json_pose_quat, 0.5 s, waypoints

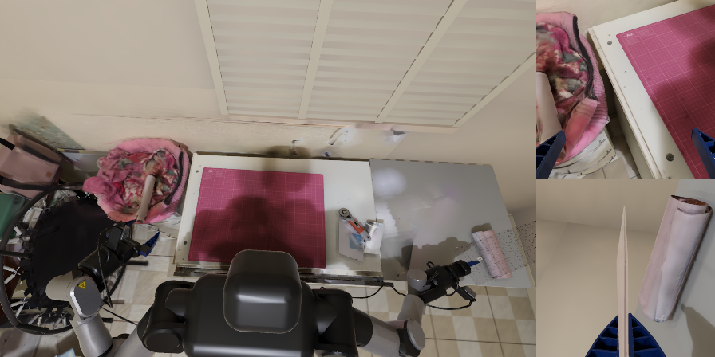R 206 -872 96, 35 -93 -7, -15 2 -99, 4. L 244 416 229, 75 -31 -59, -38 -93 1, 102. Camera 54 -29 1178, 40 1 -92, 5 -100 1
{"right": {"position": [0.206, -0.872, 0.096], "rotation": [0.076, -0.178, 0.710, -0.677], "gripper": 0.004}, "left": {"position": [0.244, 0.416, 0.229], "rotation": [0.092, 0.875, -0.169, 0.445], "gripper": 0.102}}

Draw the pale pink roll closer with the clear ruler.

{"right": {"position": [0.214, -0.901, 0.090], "rotation": [0.081, -0.091, 0.756, -0.643], "gripper": 0.000}}
